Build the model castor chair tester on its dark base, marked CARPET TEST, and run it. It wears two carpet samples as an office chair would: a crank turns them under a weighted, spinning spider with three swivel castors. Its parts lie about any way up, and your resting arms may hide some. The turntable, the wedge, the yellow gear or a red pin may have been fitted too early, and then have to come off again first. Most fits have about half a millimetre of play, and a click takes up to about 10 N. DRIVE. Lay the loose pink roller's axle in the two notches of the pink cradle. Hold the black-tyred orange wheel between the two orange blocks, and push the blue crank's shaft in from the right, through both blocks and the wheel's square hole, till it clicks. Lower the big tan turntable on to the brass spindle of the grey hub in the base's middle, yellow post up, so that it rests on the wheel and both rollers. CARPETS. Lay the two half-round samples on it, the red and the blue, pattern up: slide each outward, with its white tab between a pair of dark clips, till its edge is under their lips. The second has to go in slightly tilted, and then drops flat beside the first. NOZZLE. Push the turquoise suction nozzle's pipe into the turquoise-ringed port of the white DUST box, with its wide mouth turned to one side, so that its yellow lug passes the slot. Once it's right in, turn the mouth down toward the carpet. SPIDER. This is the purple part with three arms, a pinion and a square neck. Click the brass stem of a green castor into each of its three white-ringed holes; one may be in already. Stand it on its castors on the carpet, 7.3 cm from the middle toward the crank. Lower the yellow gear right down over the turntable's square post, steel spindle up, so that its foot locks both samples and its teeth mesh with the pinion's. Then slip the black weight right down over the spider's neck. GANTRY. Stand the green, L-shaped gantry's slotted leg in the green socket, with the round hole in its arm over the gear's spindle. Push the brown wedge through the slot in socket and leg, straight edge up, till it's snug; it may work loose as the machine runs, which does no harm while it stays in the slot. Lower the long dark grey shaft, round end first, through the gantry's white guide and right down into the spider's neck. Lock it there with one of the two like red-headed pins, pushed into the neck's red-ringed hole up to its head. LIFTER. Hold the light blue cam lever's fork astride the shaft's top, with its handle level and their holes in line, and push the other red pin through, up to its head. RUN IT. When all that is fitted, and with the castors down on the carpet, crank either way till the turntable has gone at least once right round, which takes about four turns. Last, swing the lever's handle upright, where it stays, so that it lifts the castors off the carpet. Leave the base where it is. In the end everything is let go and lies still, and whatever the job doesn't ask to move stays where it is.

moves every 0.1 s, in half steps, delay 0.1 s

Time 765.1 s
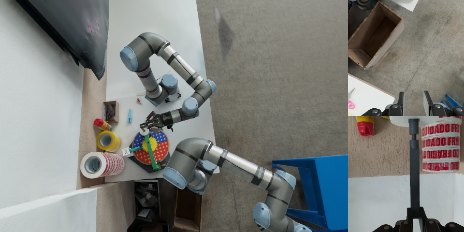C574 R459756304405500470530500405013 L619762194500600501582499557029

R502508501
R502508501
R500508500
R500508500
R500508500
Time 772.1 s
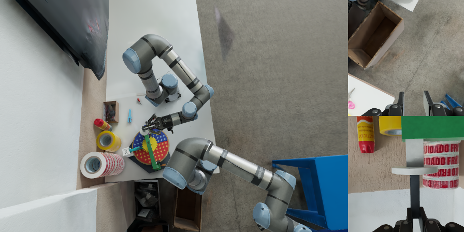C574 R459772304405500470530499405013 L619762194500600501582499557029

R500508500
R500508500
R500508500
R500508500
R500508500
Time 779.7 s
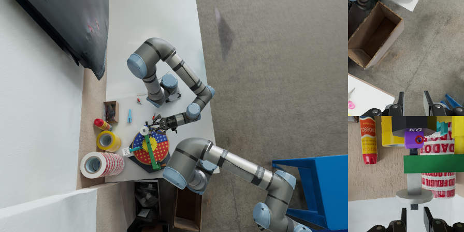C574 R466783306405500470530500405026 L619762194500600501582499557029

R516498503
R514498502
R513500504
R511500504
R511500504
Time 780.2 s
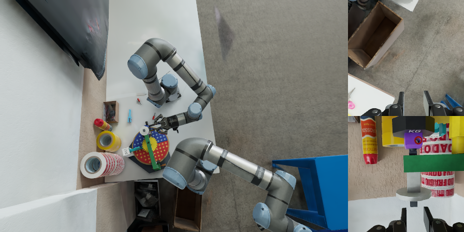C574 R468783307405500470530500405026 L619762194500600501582499557029

R510500503
R510500501
R510500501
R510500501
R510500501
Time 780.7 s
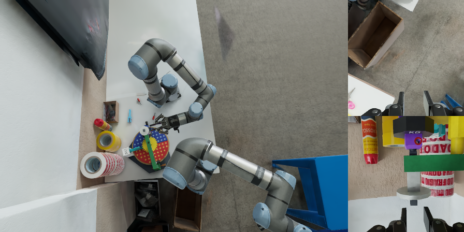C574 R469783308405500470530500405026 L619762194500600501582499557029

R510500501
R510500503
R510500503
R508500502
R506500502
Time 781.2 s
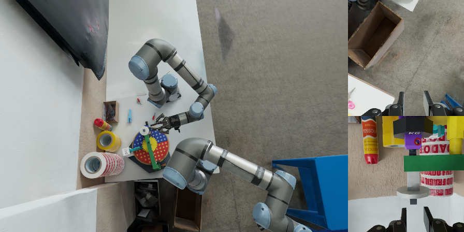C574 R470783308405500470530500405026 L619762194500600501582499557029

R504498499
hold
hold
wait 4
R482458509511496493500
R463416518521494488500
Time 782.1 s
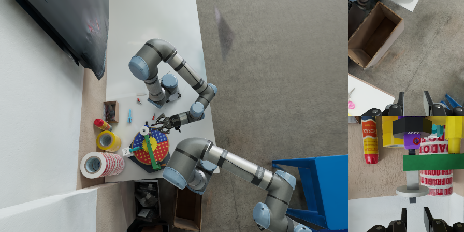C574 R471783308405500470530500405026 L619762194500600501582499557029

R446376525531490480500
R435352532541486477500
R430340537546484473500
R444376531538486480500
R441376534540484479500
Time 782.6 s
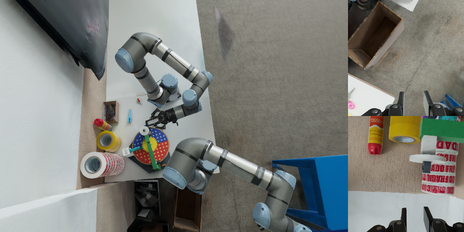C574 R465768311406512467535510407026 L619762194500600501582499557029

R445386535543484478500
R446384538548482473500
R451398541553480473500
R457412545555480471500
R467440544556478469500
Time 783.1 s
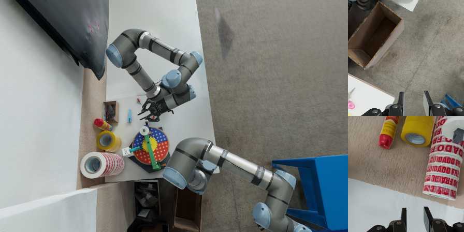C574 R457748316413534465546529416026 L619762194500600501582499557029

R475464545556478469500
R486492539551480472500
R493514536546482475500
R501528532541484475500
R503528524531488480500
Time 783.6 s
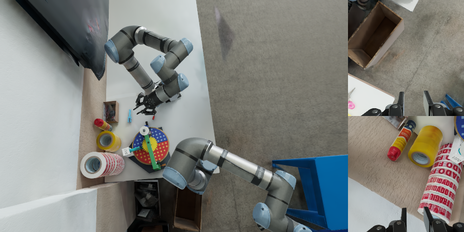C574 R453743323423556469559543431026 L619762194500600501582499557029

R505534518526492483500
R505538516521492486500
R506544514519494487500
R508546515519494487500
R508548515519494487500
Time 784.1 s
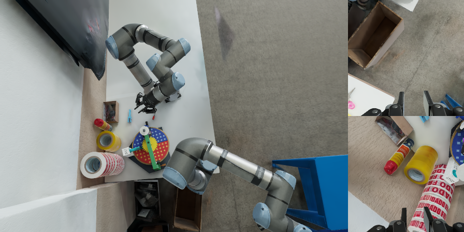C574 R454748326430566474566546441026 L619762194500600501582499557029

R508546513517494486500
R508546513516494488500
R507548511514496488500
R507548511514496490500
R507550511514496490500
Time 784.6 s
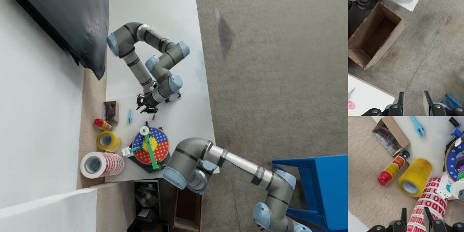C574 R456755327435573478571547447026 L619762194500600501582499557029

R507550511514496490500
R509550511514496490500
R509550511512496489500
R507548511512496489500
R508548509510498488500
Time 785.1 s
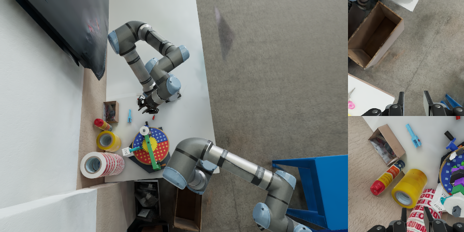C574 R457762329440578482574547452026 L619762194500600501582499557029

R506548508510498488500
R508548509510498488500
R508550509509498490500
R508550509509496490500
R508550509509496490500
